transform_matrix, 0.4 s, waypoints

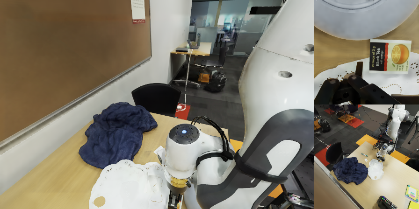R 524 135 35, 0 0 -100, -2 100 0, 81. Camera 513 365 604, 27 -79 -55, -95 -32 -1
matrix: -1.000 -0.018 -0.002 0.524 -0.018 1.000 -0.002 0.135 0.002 -0.002 -1.000 0.035; gripper: 0.081

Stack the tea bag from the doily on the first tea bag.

matrix: -1.000 -0.019 -0.003 0.522 -0.019 1.000 0.000 0.135 0.003 0.000 -1.000 0.017; gripper: 0.080
